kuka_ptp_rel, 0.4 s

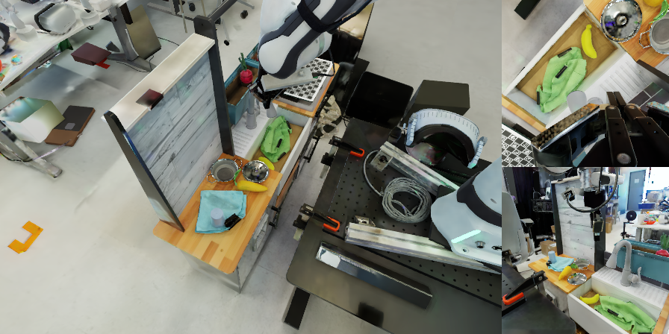R joints -4 30 -7 -117 9 151 24, 595 -115 231, 5 1 -100, 66 75 4, 0. Camera 323 494 854, 27 -49 -83, -88 -48 0

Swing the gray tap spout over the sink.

PTP_REL {A1 -5.29, A2 2.97, A3 0.41, A4 1.77, A5 0.98, A6 1.54, A7 -3.77}
GRIP(0.0)
